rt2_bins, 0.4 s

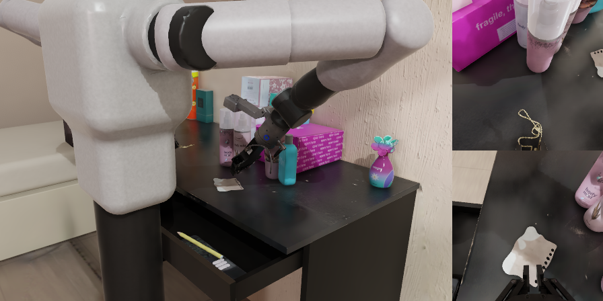R 319 46 51, -6 64 -76, 100 9 0, 9. L 309 335 63, 36 -30 -88, -62 -78 1, 26. Camera -311 -697 411, 60 74 -30, 78 -63 0

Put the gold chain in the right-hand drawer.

0 138 130 126 133 129 128 225 111 96 127 125 127 83 255
